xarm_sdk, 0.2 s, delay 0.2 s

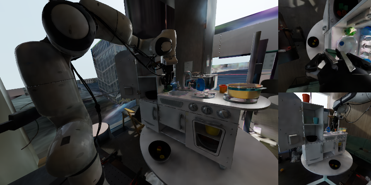R 571 -115 535, 17 13 -98, 97 -19 15, 39. Camera -75 -370 681, 75 61 -24, 60 -79 -11
arm.set_servo_cartesian([570.6, -114.6, 535.4, 171.5, -9.1, 80.0])
arm.set_gripper_position(378)

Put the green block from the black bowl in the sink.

arm.set_servo_cartesian([666.3, -147.6, 527.2, 177.1, -12.7, 74.4])
arm.set_gripper_position(4)
